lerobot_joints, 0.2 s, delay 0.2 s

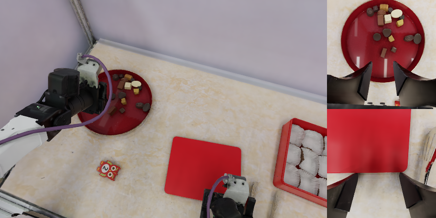R joints 41 78 28 -4 23 24, 242 -160 20, 64 7 -77, 15 -99 4, 89. L joints 2 86 58 -12 1 0, 414 321 142, 76 2 -65, 3 -100 0, 45. Camera 152 1 750, 43 15 -89, 33 -94 0
{"right_j1.pos": 41.4, "right_j2.pos": 78.2, "right_j3.pos": 27.7, "right_j4.pos": -4.2, "right_j5.pos": 22.8, "right_j6.pos": 24.3, "right_grip.pos": 100, "left_j1.pos": 1.8, "left_j2.pos": 85.7, "left_j3.pos": 58.4, "left_j4.pos": -12.3, "left_j5.pos": 0.6, "left_j6.pos": 0.4, "left_grip.pos": 51}

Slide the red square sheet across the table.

{"right_j1.pos": 25.9, "right_j2.pos": 88.1, "right_j3.pos": 35.1, "right_j4.pos": 4.7, "right_j5.pos": 1.6, "right_j6.pos": -0.5, "right_grip.pos": 100, "left_j1.pos": 1.9, "left_j2.pos": 86.1, "left_j3.pos": 58.2, "left_j4.pos": -11.8, "left_j5.pos": 0.6, "left_j6.pos": 0.4, "left_grip.pos": 51}
